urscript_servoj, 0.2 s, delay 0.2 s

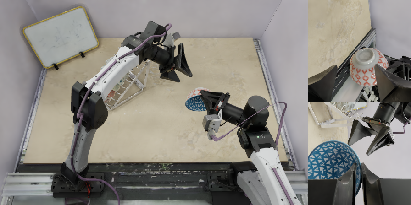R joints 6 38 29 -1 -52 -79, 252 -161 267, 51 85 -11, 33 -8 94, 7. L joints -36 127 128 -51 42 -40, 352 -103 242, -1 -83 -56, -20 -55 81, 65. Camera -165 15 963, 48 -1 -87, 0 -100 1
servoj([0.1018, 0.6579, 0.5025, -0.0111, -0.9102, -1.3777]) # right
rq_move(234) # right
servoj([-0.6211, 2.2091, 2.2323, -0.8820, 0.7383, -0.6975]) # left
rq_move(65) # left

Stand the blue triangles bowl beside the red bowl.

servoj([0.1539, 0.6346, 0.4721, 0.0119, -0.8580, -1.4832]) # right
rq_move(255) # right
servoj([-0.6432, 2.2106, 2.1906, -0.8109, 0.7914, -0.8521]) # left
rq_move(62) # left
